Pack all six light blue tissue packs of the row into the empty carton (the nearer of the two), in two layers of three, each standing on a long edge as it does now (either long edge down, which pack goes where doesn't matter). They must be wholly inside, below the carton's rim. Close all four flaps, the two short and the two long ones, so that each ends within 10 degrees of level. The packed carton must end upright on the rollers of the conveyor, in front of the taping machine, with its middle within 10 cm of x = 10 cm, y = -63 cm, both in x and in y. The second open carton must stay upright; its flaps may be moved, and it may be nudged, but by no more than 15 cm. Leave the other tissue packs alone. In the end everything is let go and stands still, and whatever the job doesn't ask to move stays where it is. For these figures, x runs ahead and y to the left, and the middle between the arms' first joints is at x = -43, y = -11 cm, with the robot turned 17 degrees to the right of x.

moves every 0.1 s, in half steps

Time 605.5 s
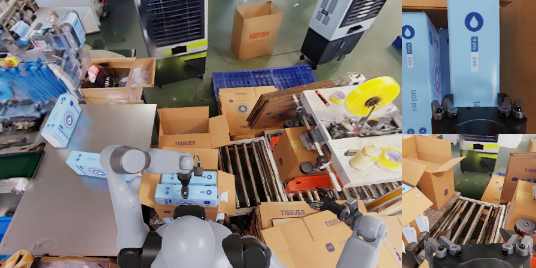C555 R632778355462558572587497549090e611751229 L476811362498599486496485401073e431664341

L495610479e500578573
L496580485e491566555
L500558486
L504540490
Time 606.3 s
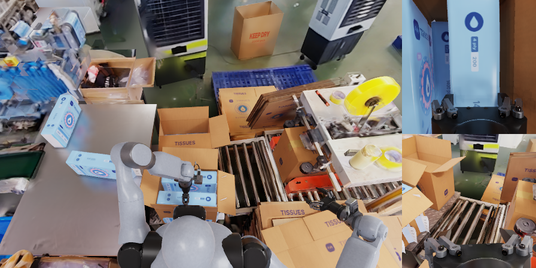C555 R632778355462558572587497549090e611751229 L475828360498599484496484401073e431678353

L501504492
L501502494
L499502494
L499502494
L501502496
hold
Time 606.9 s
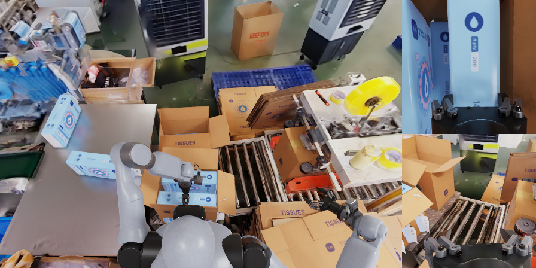C555 R632778355462558572587497549090e611751229 L475829359498599484496484401073e431678353

hold
hold
hold
L500498500500500500517
L500498500500500500517
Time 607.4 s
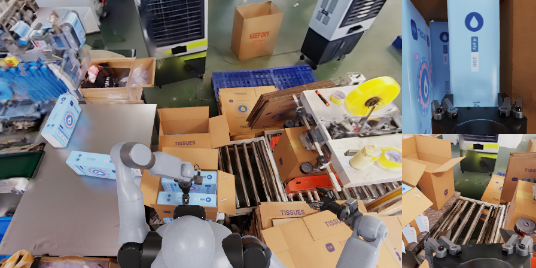C555 R632778355462558572587497549090e611751229 L475829359498599483495483401079e431678353

L500484502500500500515
L499472506500500500506
L495440515
L493416521
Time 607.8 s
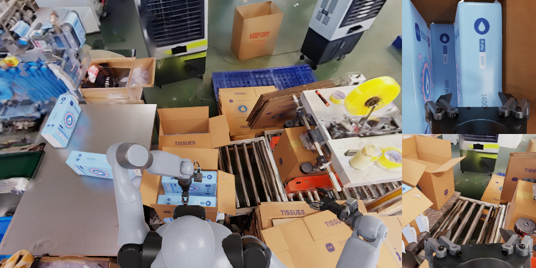C555 R632778355462558572587497549090e611751229 L475820360498598482495482402088e428673348

L470400536508500499500
L447398542512502498500
L432396544514500498500
L428394543514500500500
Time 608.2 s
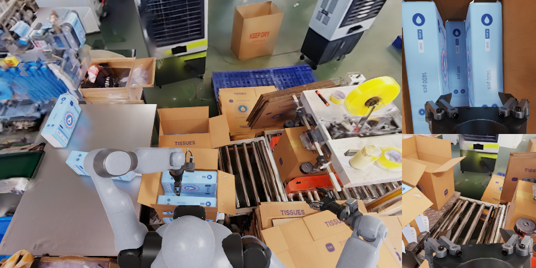C555 R632778355462558572587497549090e611751229 L465799368499599490494490401088e419660333

L420400544512502500500
L411406546510502500500
L397424546510500500500e456474424
L389434549511498498500e454484434
